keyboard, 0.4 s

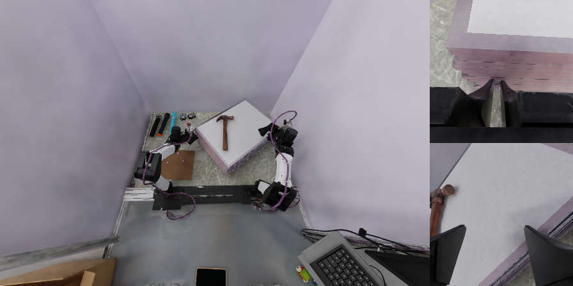R 357 725 520, -18 33 93, 85 52 -2, 87. L -119 856 554, 73 35 58, 63 -1 -78, 10. Camera 977, 2 86 51, 100 -3 0

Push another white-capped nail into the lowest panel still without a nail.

L> d3 w2 x10
